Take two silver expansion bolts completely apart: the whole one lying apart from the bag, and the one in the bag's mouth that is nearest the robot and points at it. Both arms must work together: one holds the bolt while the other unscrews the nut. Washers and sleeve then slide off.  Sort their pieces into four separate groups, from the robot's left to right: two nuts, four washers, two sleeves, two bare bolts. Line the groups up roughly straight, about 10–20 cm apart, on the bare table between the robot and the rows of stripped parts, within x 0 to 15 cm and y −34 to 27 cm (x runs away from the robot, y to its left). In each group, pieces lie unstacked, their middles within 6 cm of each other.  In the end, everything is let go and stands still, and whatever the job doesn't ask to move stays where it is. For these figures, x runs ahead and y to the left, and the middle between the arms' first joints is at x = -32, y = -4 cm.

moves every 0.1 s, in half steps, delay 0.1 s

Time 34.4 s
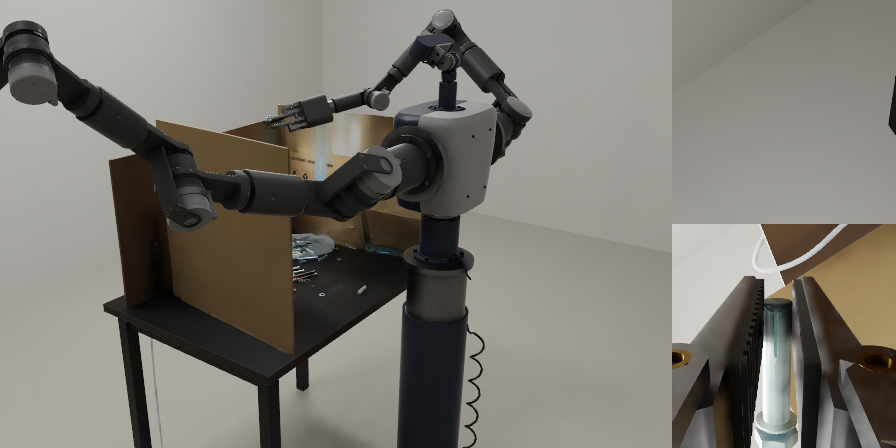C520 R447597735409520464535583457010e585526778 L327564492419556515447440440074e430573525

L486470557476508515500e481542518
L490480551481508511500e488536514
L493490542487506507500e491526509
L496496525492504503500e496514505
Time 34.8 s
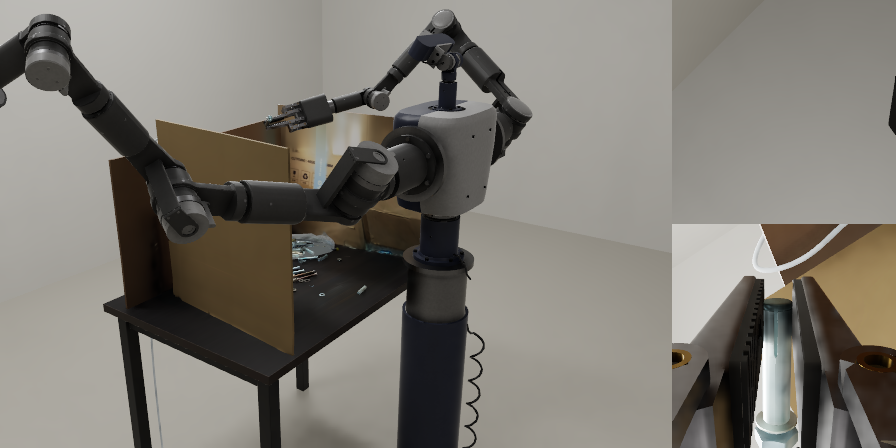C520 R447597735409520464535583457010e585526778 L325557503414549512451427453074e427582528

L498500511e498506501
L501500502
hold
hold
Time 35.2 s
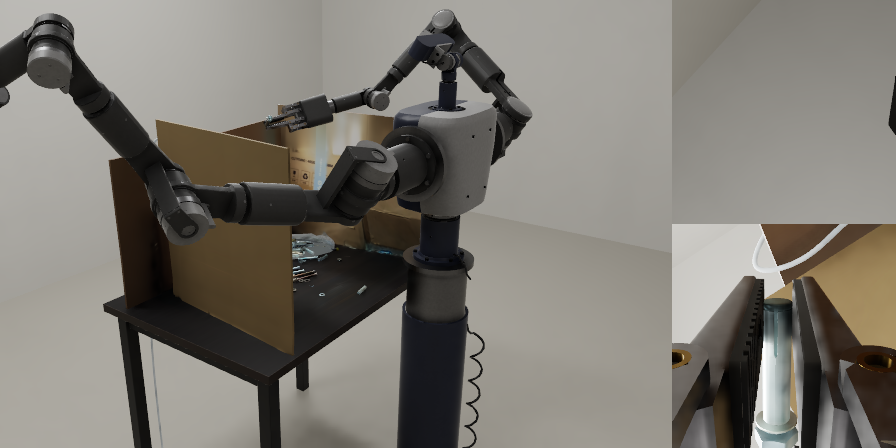C520 R447597735409520464535583457010e585526778 L324557505414549512451425455074e426583529

hold
L500500500e499504498
L500504497500500503500e501516494
L505510489497502507500e503530488
L508516484494502509500e506544481
L515518480493502510500e512554472
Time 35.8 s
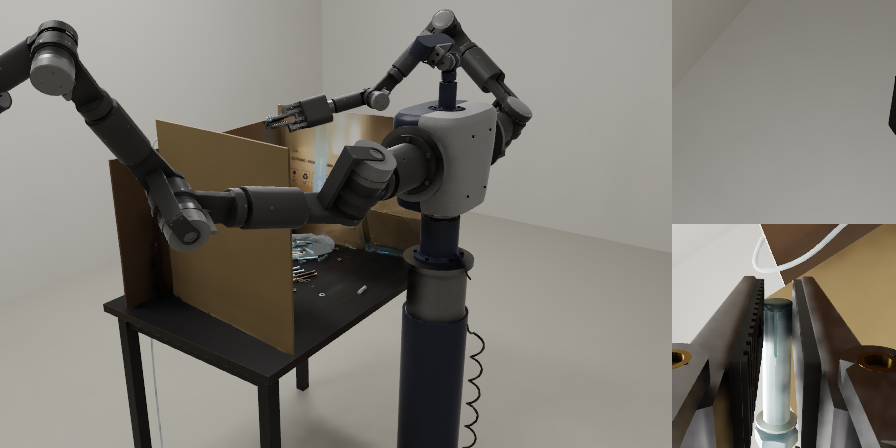C520 R447597735409520464535583457010e585526778 L325558504412546513454423457074e427587527

L523518474491502511500e519560464
L533512471488502514500e526564457
L545504470482502516500e534564448
L559492475476504517500e544560441
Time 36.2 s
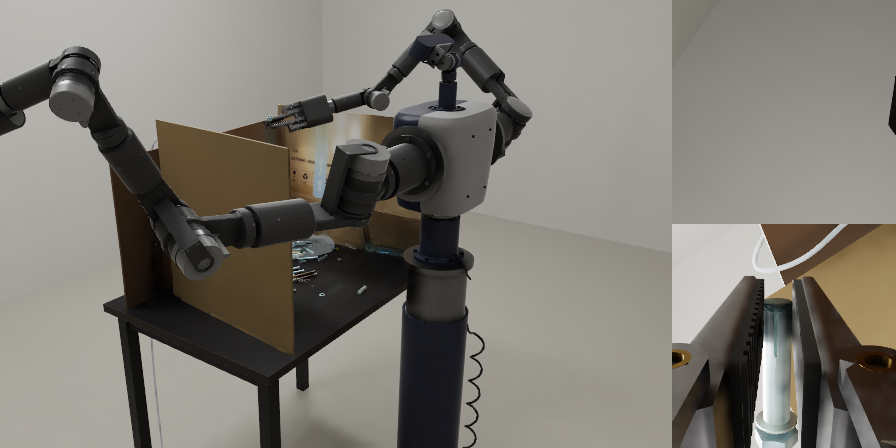C520 R447597735409520464535583457010e585526778 L331558500408537512462415464074e431599519

L570480484471504518500e553552437
L581470496467506519500e563542433
L589460517462508520500e569528431
L594452541457510519500e571510431
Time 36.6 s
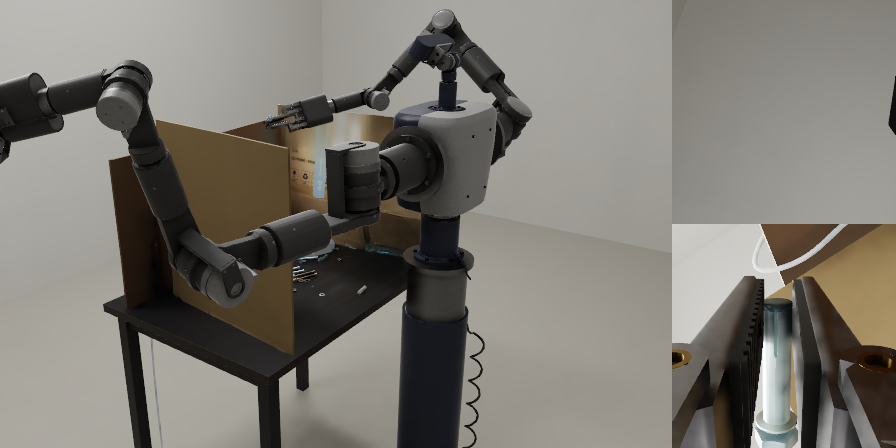C520 R447597735409520464535583457010e585526778 L347551499403523511475404486074e442608506

L593454571452514515500e571492434
L593456598448518513500e574476435
L591470617445522510500e568460441
L587484635444524508500e558452454
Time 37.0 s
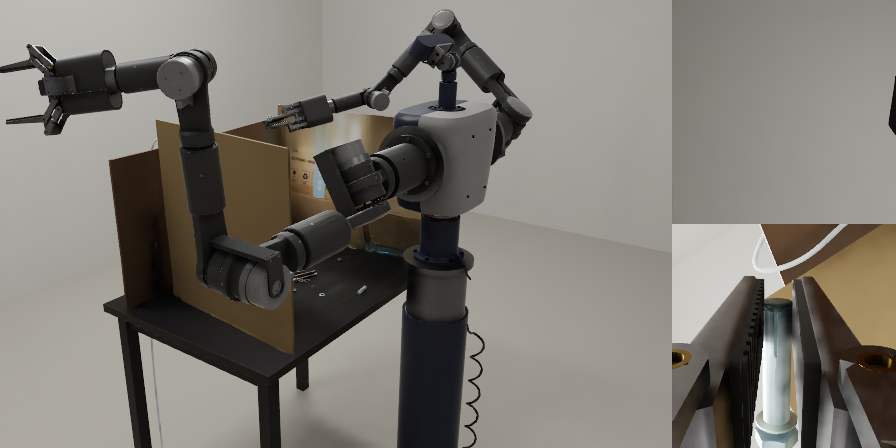C520 R447597735409520464535583457010e585526778 L367540517403516517488403523074e456607494

L583500643446524507500e549446465
L575522643448524503500e540440474
L569538637452524498500e532438482
L564548627456524497500e523440488
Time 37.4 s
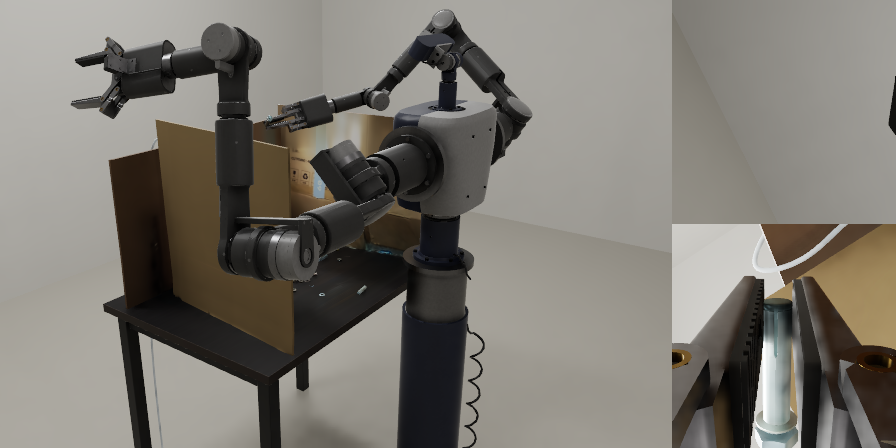C520 R447597735409520464535583457010e585526778 L385541547406520529500419559074e466596487

L554550606462522495500e516448496
L545548583469518495500e512454499
L532540558478512496500e507468500
L518526532486506498500e503480500
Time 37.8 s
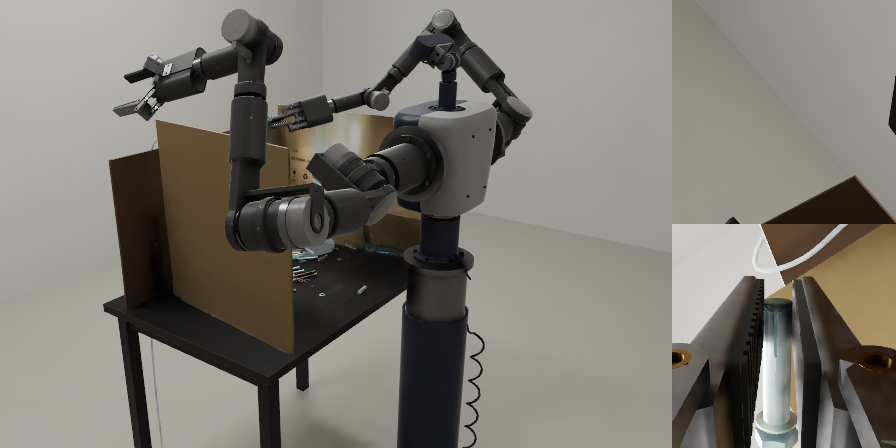C520 R447597735409520464535583457010e585526778 L396550568412531536509436576074e469586485

L507510513494502499500e501492502
L501504502
hold
hold
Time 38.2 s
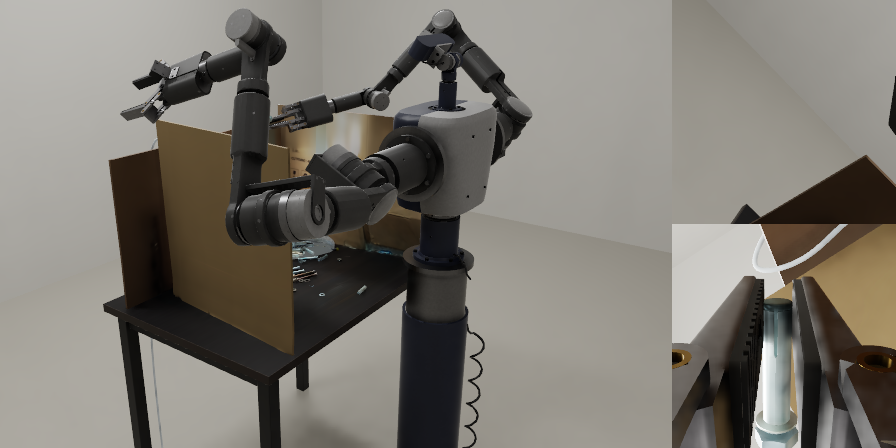C520 R447597735409520464535583457010e585526778 L397552571413533536510440579074e470583486

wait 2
L500496507497502502500e503490500
L499478523487504507500e510464500
L498458546473510514500e518428504
L499448582461516521500e523396515
L501442622453522527500e520368535
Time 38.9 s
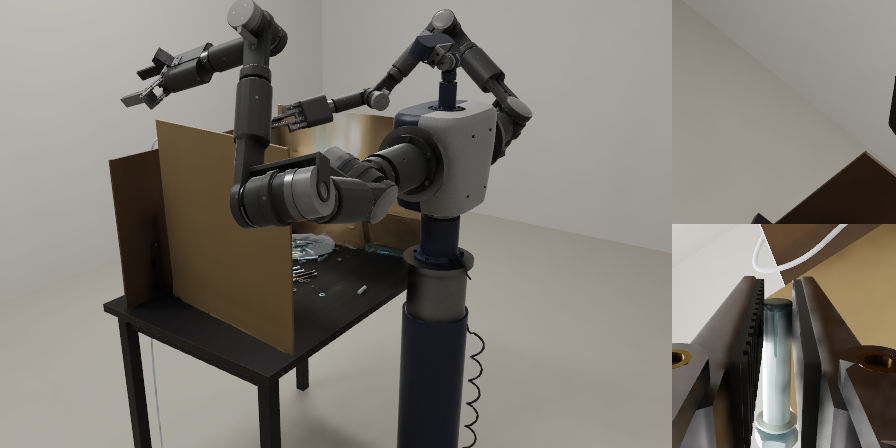C520 R447597735409520464535583457010e585526778 L397546579412530537520452586074e472573487

L509452671442532529500e510348562
L521478718436540531500e496340594
L541512763435550529500e479342628
L568558793435560527500e464358659
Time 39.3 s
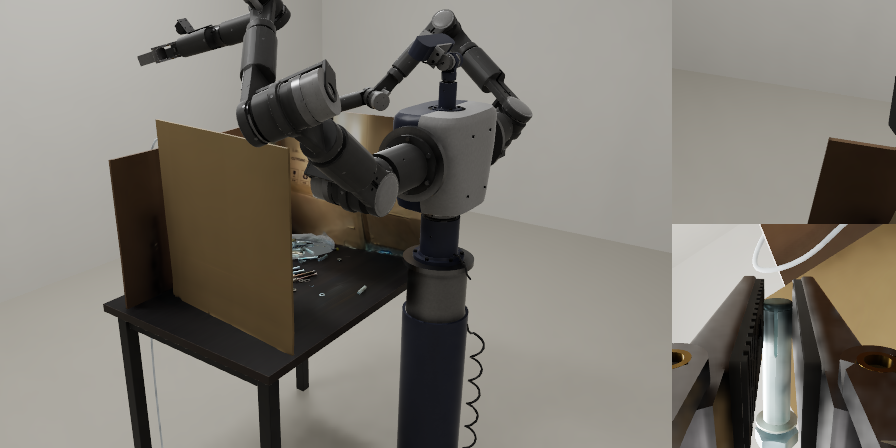C520 R447597735409520464535583457010e585526778 L401536619417527549551498586074e473544502

L595602801439566522500e450386681
L624638790446570517500e445416694
L579594662470540507500e466460618
L592602638475538503500e468478614
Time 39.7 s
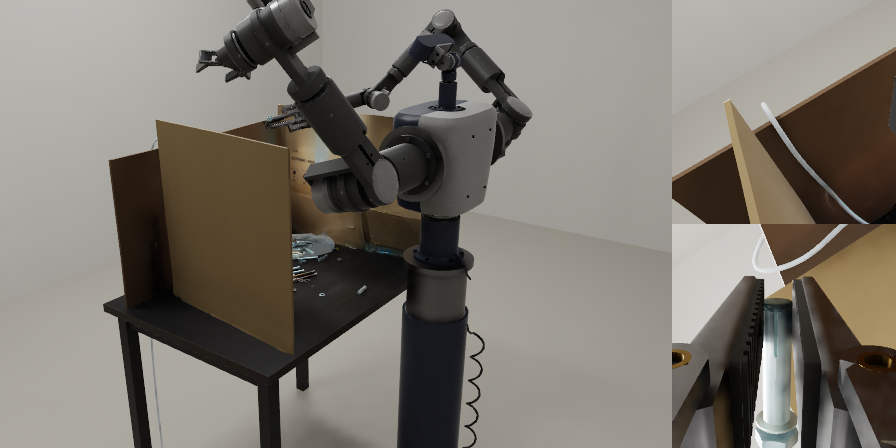C520 R447597735409520464535583457010e585526778 L421555676441539570580536548074e464522536

L640626675474556504500e459486645
L653642661474554499500e460498650
L625612612482540498500e471508617
L579570562489524498500e484508570
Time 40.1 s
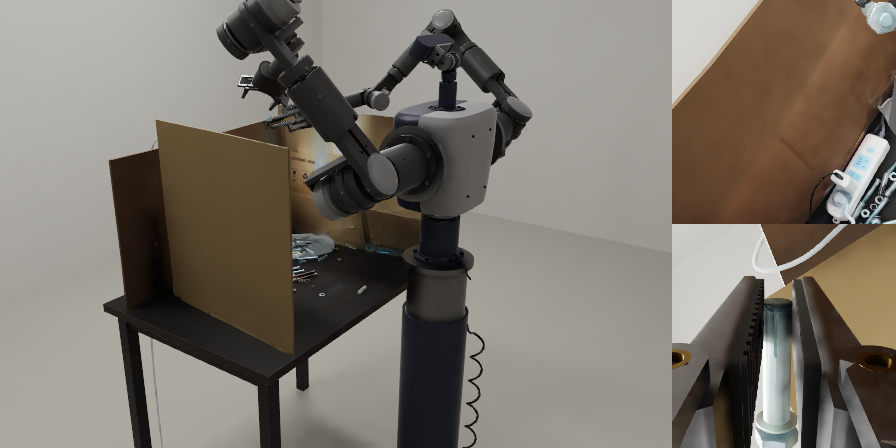C520 R447597735409520464535583457010e585526778 L448578707466551579590543511074e457520560

L532530521496510498500e494504526
L505508504
hold
hold
